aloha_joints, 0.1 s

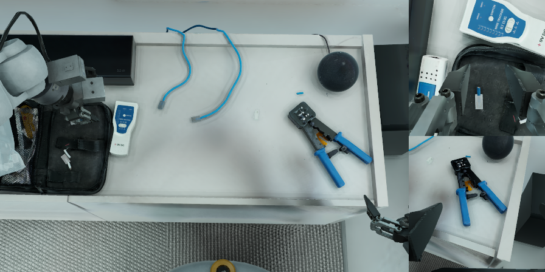R joints -119 71 72 137 26 -28 -34, 308 -319 161, 80 25 -55, 30 -95 0, 98. L joints -52 -40 117 -88 -54 15 43, 489 304 76, 6 -24 -97, -98 -22 0, 39. Camera 156 47 1091, 27 0 -96, 2 -100 0
[-0.916, -0.706, 2.046, -1.531, -0.947, 0.268, 0.745, 0.40, -2.077, 1.237, 1.248, 2.387, 0.447, -0.487, -0.588, 1.00]

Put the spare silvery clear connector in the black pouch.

[-0.875, -0.743, 1.979, -1.552, -0.955, 0.299, 0.727, 0.40, -2.077, 1.237, 1.248, 2.387, 0.447, -0.487, -0.588, 1.00]
